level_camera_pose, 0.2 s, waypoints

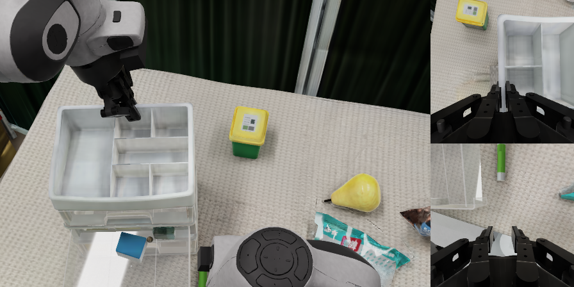R -4 773 183, -18 98 3, 98 18 2, 27. L -138 632 499, 25 97 1, 3 1 -100, 5. Camera 869, 0 82 57, 100 0 0
R499693296482598503598518502027 L465658375525597501503501400005

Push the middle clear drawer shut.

R487689294492599507600508503027 L466658374525597501503500400000
